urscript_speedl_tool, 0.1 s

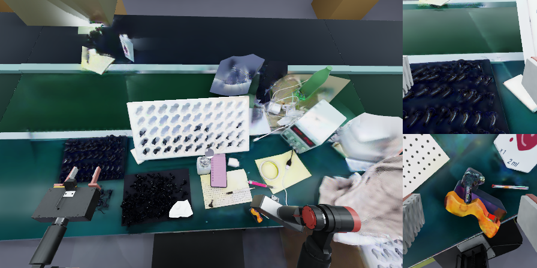R 270 700 -33, 0 100 1, 87 0 -49, 60. L -376 606 97, -3 37 93, 100 3 2, 70. Base. Head 0 54. Camera 784, 4 93 38, 100 -5 0

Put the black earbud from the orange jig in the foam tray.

speedl(in_tool([-0.015, 0.003, 0.032, -0.05, -0.08, -0.02]), a=5) # right
rq_move(182) # right
speedl(in_tool([0.000, 0.000, 0.000, 0.00, 0.00, 0.00]), a=5) # left
rq_move(0) # left
set_base([0.000, 0.000, 0.00])
set_head([0.00, 0.00])
